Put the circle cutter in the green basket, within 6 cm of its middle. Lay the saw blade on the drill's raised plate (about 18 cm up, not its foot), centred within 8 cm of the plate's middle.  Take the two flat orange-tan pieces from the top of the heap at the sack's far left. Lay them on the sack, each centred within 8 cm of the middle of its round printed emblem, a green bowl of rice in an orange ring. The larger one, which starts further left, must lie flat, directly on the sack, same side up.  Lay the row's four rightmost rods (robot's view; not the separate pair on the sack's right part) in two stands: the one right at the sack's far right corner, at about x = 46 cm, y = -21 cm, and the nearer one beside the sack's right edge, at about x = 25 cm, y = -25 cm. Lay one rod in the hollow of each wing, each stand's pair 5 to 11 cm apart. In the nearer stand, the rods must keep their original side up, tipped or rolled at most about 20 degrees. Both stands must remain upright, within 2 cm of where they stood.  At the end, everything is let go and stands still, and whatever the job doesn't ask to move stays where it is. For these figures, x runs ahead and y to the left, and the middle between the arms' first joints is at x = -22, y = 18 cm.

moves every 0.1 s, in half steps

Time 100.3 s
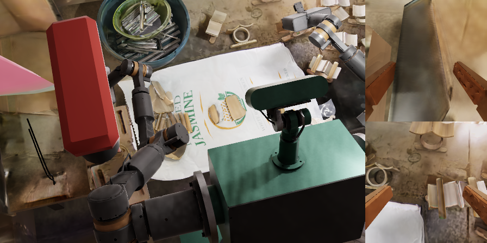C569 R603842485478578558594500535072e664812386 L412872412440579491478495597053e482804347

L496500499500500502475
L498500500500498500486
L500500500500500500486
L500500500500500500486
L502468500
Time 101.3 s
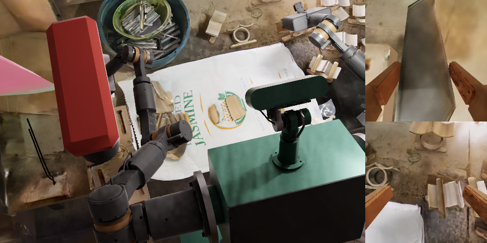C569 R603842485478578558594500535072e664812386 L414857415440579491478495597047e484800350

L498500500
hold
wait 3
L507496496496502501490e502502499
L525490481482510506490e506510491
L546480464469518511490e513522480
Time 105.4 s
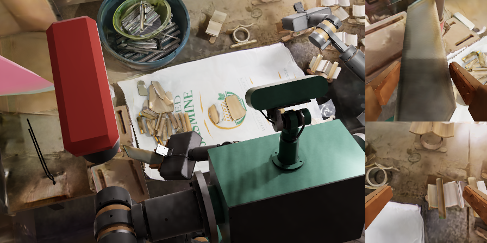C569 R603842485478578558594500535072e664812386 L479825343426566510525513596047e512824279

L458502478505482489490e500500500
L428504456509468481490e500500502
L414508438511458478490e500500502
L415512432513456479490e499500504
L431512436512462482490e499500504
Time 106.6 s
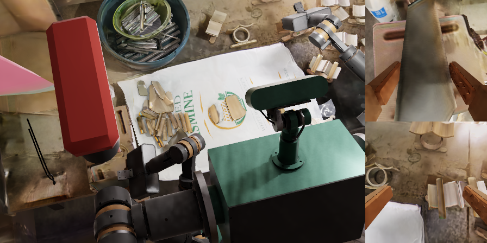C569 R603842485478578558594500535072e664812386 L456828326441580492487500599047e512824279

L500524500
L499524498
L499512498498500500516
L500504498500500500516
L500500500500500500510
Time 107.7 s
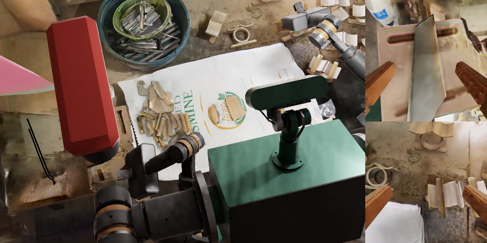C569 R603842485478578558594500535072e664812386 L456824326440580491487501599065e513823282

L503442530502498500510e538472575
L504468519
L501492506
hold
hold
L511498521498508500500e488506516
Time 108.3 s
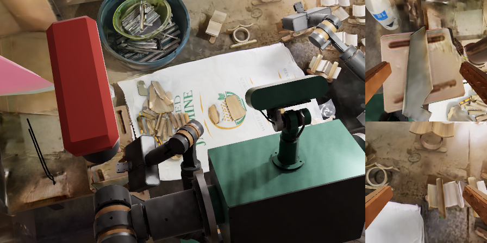C569 R603842485478578558594500535072e664812386 L457818330441580492487500599072e517820292

L531496561496518501500e469514544
L529492567495518503500e465514551
L511494531498508501500e481506528
L501498506
hold
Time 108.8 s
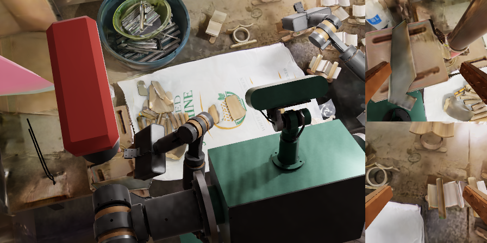C569 R603842485478578558594500535072e664812386 L461818339440580495496503600072e512822298

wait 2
L498500508500504502500e498500501
L495500528497512503500e496500507
L493500556495520505500e493498519
L491504582492528506500e492498527
L492510603488536507500e490496533
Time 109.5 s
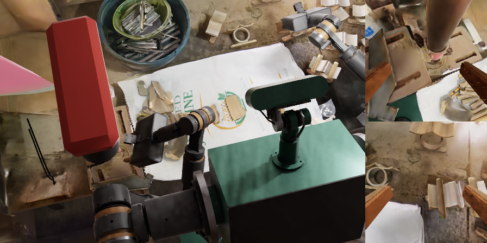C569 R603842485478578558594500535072e664812386 L460819353436577503514508599072e510822302

L494520618486542507500e487496536
L499530631485548503500e486494542
L506544637482550500500e487490546
L512558637481550495500e486488548
L520570632482548489500e486486548
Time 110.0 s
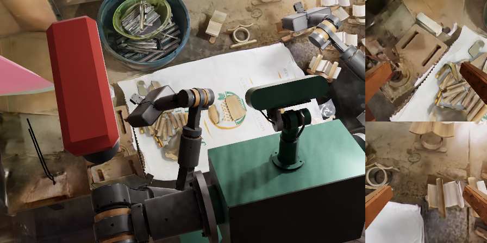C569 R603842485478578558594500535072e664812386 L462831389442579519557522579072e507820313

L529578626483546484500e486482548
L537584612484544480500e489482547
L545584597489540477500e490482543
L550580582492534473500e491482539
L552572568492528471500e492480535
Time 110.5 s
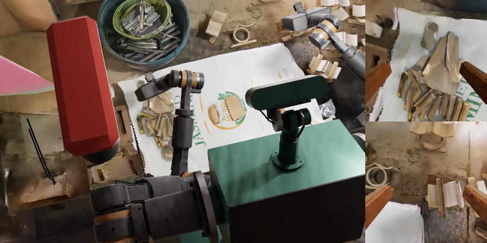C569 R603842485478578558594500535072e664812386 L474854415471592527586513549072e504816324

L549558555496524474500e493482531
L544544541499518479500e494486523
L534530529500512484500e498488518
L521516517500506490500e499492512
L507504506e499496506
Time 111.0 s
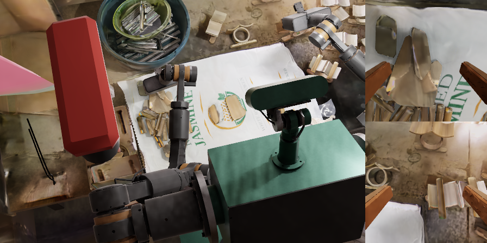C569 R603842485478578558594500535072e664812386 L482863424488595528593500537072e503813329

hold
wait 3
L509506506
L518512512
L521514513
L520514513
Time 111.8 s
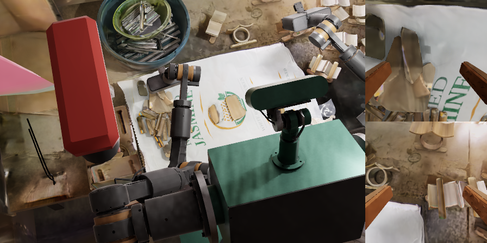C569 R603842485478578558594500535072e664812386 L486865426489595528593500537072e503812330

L520514511
L520512513
L521512513
L520512513
L520514513
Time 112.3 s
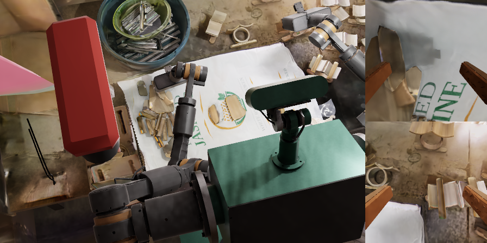C569 R603842485478578558594500535072e664812386 L492869429489595528593500537072e503810332

L520514513
L520514513
L520512513
L511516507
L501522502
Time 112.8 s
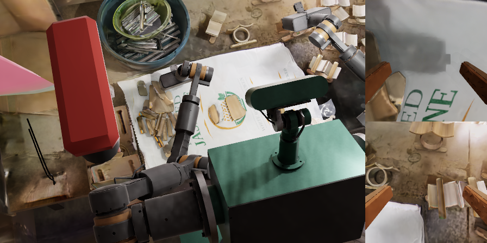C569 R603842485478578558594500535072e664812386 L496873432489595529593500537072e503809334

L500520500
L499516498
L496508499
L490502498
L486500497500502500500
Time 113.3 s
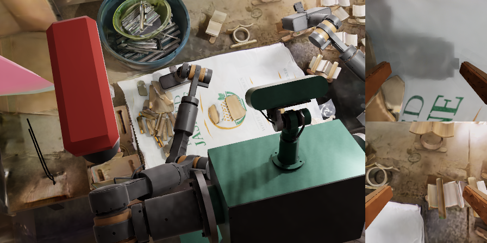C569 R603842485478578558594500535072e664812386 L495875432489595529593500537072e502809334

L483498496500504500500
L483498494500506500500
L483498492500508500500
L483500492498508500500
L483500494500508500500
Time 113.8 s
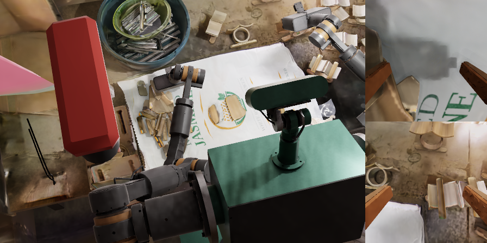C569 R603842485478578558594500535072e664812386 L491875431491595529595500530072e500812332

L487498495500508500500
L489500493
L496496499
L504496501
L508480502
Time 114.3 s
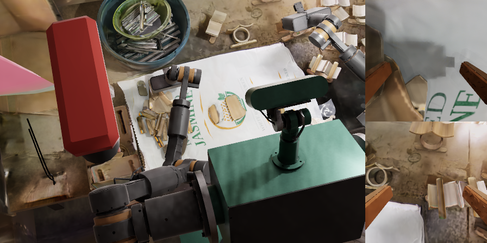C569 R603842485478578558594500535072e664812386 L489874430492595529596500528072e500812331

L506464501
L504434491
L499410477
L501444486
L503486497
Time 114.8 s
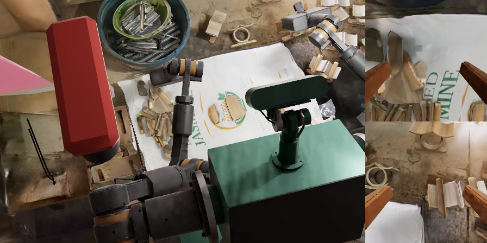C569 R603842485478578558594500535072e664812386 L490859427492595529596500528072e504810331

hold
hold
hold
hold
hold
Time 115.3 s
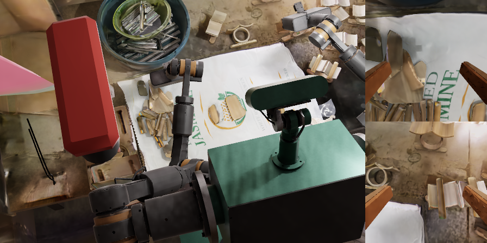C569 R603842485478578558594500535072e664812386 L490859427492595529596500528072e504810331

hold
hold
hold
hold
hold
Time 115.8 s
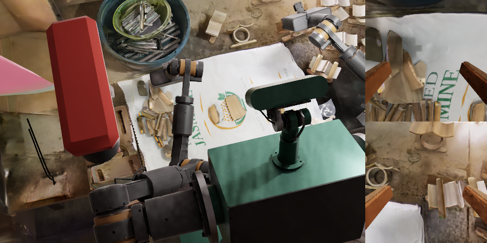C569 R603842485478578558594500535072e664812386 L490859427492595529596500528072e504810331

hold
hold
hold
hold
hold
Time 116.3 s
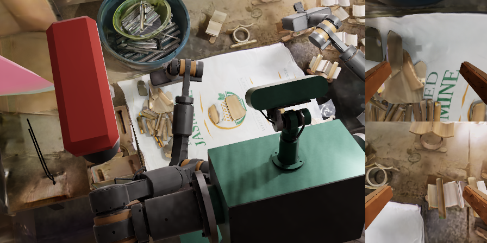C569 R603842485478578558594500535072e664812386 L490859427492595529596500528072e504810331

done
